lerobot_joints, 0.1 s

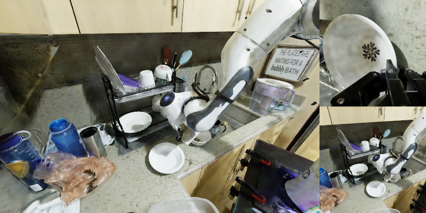R joints -1 26 15 -124 -40 126 60, 488 38 207, -14 -46 -88, 25 84 -48, 5. Camera 277 528 725, 57 -64 -51, -75 -66 -1
{"j1.pos": -0.9, "j2.pos": 25.9, "j3.pos": 15.0, "j4.pos": -124.1, "j5.pos": -39.6, "j6.pos": 126.3, "j7.pos": 60.1, "grip.pos": 6}

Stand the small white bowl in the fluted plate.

{"j1.pos": -1.4, "j2.pos": 25.1, "j3.pos": 15.4, "j4.pos": -124.6, "j5.pos": -38.9, "j6.pos": 126.2, "j7.pos": 59.4, "grip.pos": 0}
